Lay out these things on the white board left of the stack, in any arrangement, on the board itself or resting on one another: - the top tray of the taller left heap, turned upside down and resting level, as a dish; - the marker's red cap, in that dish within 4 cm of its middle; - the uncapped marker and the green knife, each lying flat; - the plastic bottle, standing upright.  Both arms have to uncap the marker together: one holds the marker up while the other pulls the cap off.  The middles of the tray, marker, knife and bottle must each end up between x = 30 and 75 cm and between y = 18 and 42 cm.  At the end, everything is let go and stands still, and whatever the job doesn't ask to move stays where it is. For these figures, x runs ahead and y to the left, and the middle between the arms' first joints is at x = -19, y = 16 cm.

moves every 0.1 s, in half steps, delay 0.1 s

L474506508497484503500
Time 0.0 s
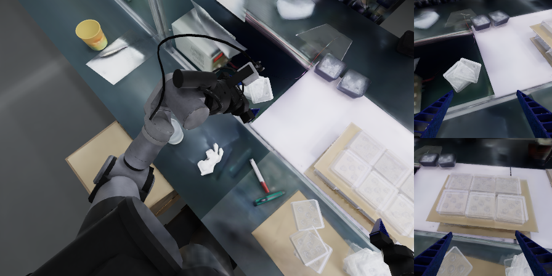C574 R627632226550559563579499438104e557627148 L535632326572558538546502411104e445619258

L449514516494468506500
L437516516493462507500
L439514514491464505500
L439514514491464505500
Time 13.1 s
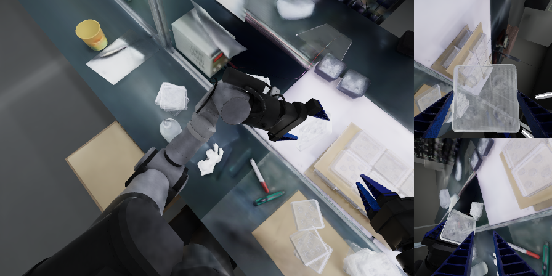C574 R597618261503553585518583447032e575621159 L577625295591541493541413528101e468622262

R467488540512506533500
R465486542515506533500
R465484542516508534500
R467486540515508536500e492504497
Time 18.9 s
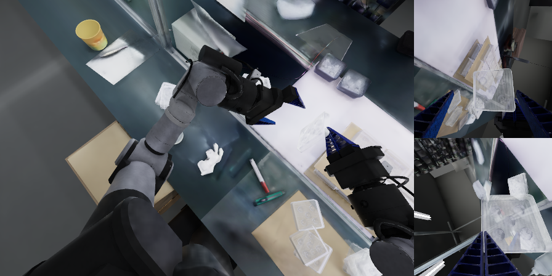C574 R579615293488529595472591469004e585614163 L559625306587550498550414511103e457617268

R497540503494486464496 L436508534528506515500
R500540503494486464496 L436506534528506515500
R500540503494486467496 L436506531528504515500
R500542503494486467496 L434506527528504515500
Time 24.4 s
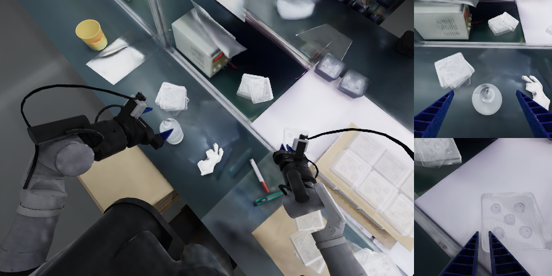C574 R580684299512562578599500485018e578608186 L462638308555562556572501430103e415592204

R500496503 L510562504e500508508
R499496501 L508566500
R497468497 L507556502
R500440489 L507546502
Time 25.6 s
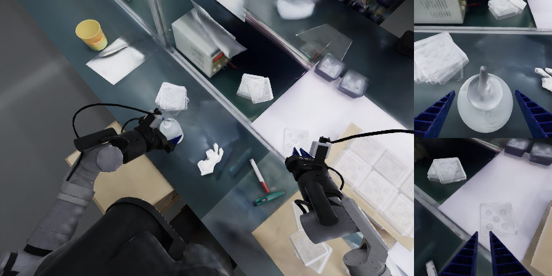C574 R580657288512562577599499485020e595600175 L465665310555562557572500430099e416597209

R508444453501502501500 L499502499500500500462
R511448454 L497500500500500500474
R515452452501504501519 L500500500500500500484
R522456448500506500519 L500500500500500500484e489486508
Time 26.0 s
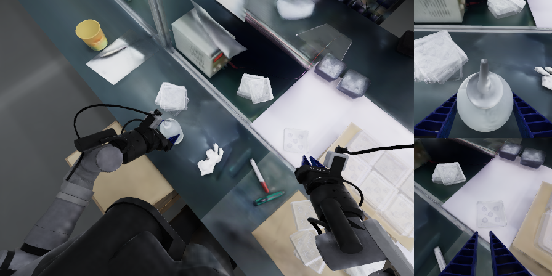C574 R582647278513562577599500483024e601596167 L465665310555561556572500430077e415596210

R515472466500504500512 L500500500500500500484e487484510
R516476468503504500500e506500466
R526476455500506500500e509498455
R531478454500508500500 L503470500
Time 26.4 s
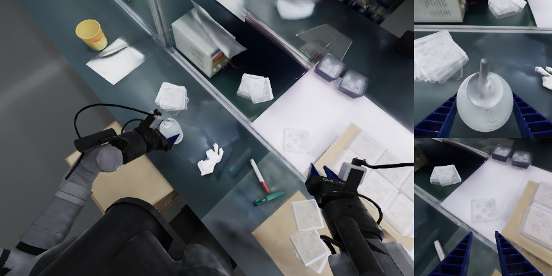C574 R586641272516561577598500480039e604594161 L465665310555561557572500430077e414595211

R526478464501506501500 L504440502
R525484465500506500500 L504422504
R515488481 L504452502
R516490476500504500500 L518458505
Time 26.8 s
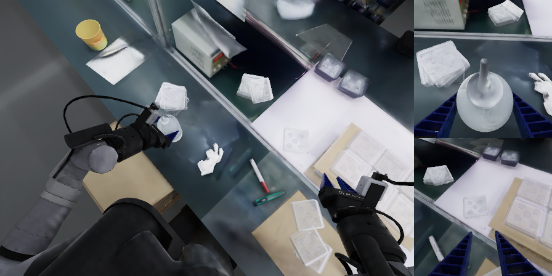C574 R592637263520562576597500475039e606592152 L465655310555562556572499431077e411589210

R526486467500506500500 L531446509
R526488467500506500500 L535440511
R529486461501508501500 L546462514
R538484453501510501500 L562476518
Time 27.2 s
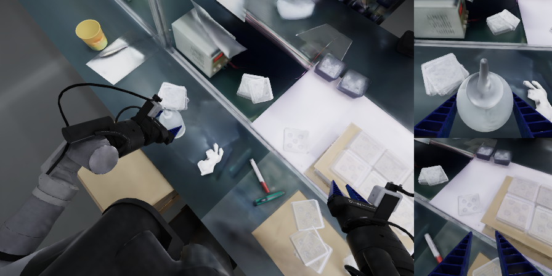C574 R597635256523562575596500471039e608589146 L470646312554562557573500431077e410587213

R542482449500510500500 L580478520
R539482449500510500500 L583480520
R541482450501510499500e496480443 L580482520
R541484450500510500500e493478443 L580482520
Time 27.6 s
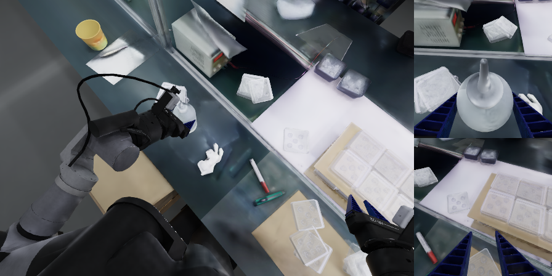C574 R605632247528562574594500465039e609584137 L481644315553563557573500432077e411594219

R541484447500510500500 L579484519
R542480449501510499500 L580482517
R523490469 L580484517
R506496492 L582484519
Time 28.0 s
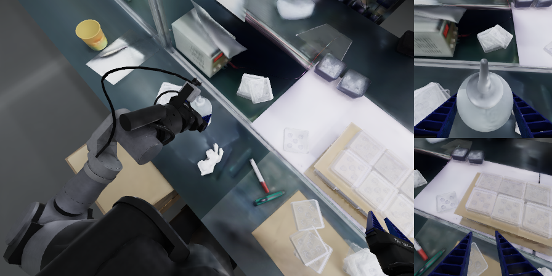C574 R614629236534561571591499458039e607577125 L497641320553562557573500432077e418605232

L580486517
L579488519
L577492517
L577492520
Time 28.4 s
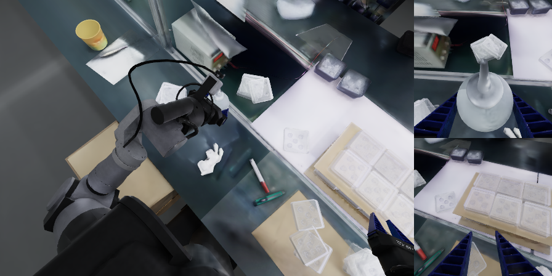C574 R614629236534561571591499458039e607576124 L509639324554562557573500432077e427612243

L576494519
L576494519
L576498519
L576500519
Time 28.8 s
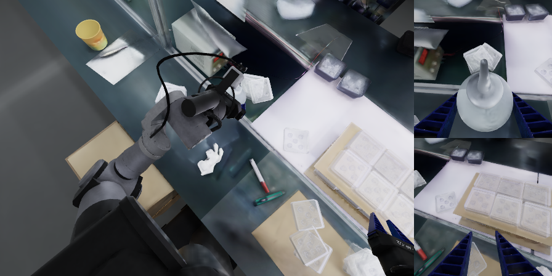C574 R614628236534561572591500458039e607576124 L525638329554562557573500431077e440617254

L576502519
L576504519
L575506517
L575508517
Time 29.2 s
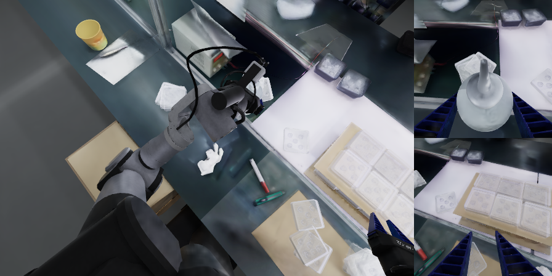C574 R614628236534561572591500458039e607576124 L540639334554562557572500431077e453619262

L573508519
L573508519
L572510520
L572512520
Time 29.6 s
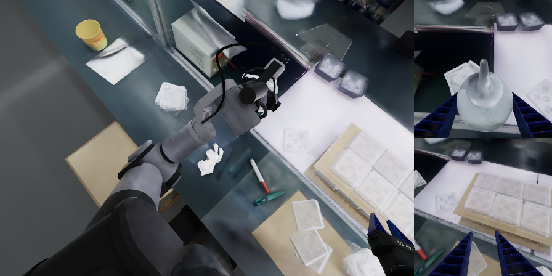C574 R614628236534561572591500458039e607576124 L554641338554562557572500431077e465619266

L573512521
L573512521
L570514521
L570514521
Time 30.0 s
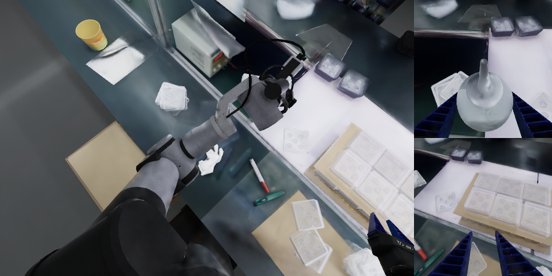C574 R614628236534561572591500458039e607576124 L568644342555562556572499431077e478617269

L570514521
L570514521
L566516523
L566516523
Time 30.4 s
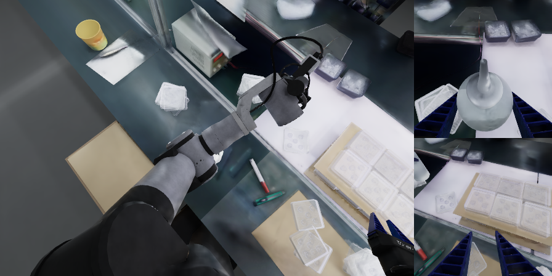C574 R614628236534561572591500458039e607576124 L582647346555562556572499431077e490612271

L560528523
L551534518
L528528512e527470513
L513526510e512480513
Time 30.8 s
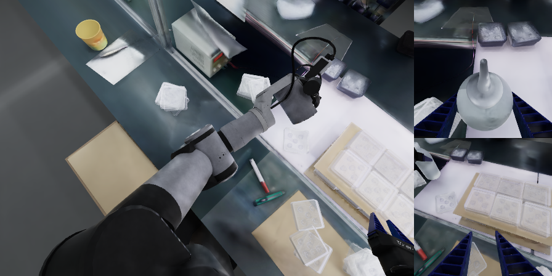C574 R614628236534561572591500458039e607576124 L593653349555562556572499431077e501606272

L505528511
L503530509
L504520507
L503514509
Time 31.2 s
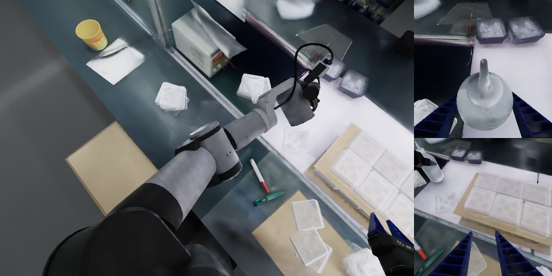C574 R614628236534561572591500458039e607576124 L595659350555562556572499431077e504603273

L504510507
L503508506
L500508506
L498508507
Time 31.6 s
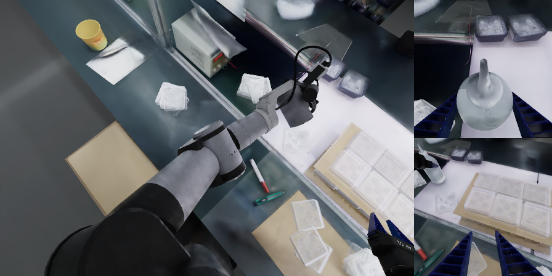C574 R614628236534561572591500458039e607576124 L595661350555562556572499431077e506602273

L500508506
L501506507
L500502506
L498496507
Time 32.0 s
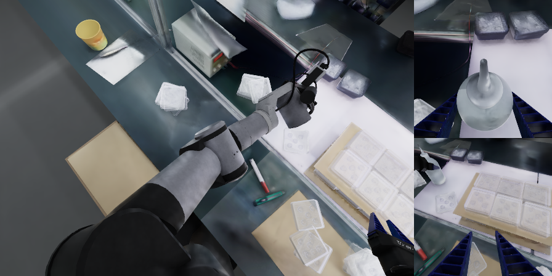C574 R614628236534561572591500458039e607576124 L595664350555562556572499431077e507602273

L498496507e493496510
L498498507
L498496507
L498498504
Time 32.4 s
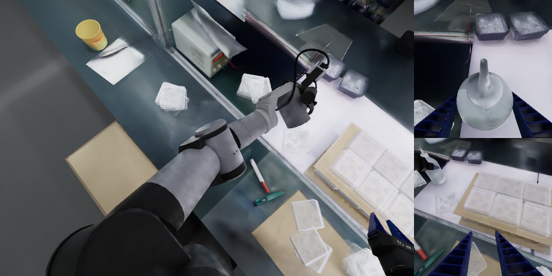C574 R614628236534561572591500458039e607576124 L595664350555562556572500430077e506601273

hold
hold
hold
hold
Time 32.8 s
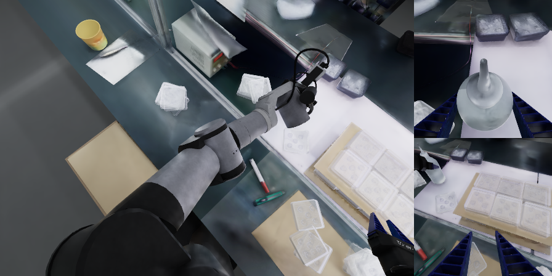C574 R614628236534561572591500458039e607576124 L595663350555561556572500430077e506601274

hold
L500500500500500500528
L500500500500500500528
L500500500500500500521
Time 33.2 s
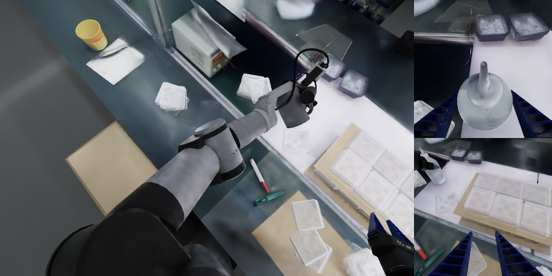C574 R614628236534561572591500458039e607576124 L595663351555561556572500430091e506601274

hold
hold
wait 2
L479496478
L460490458
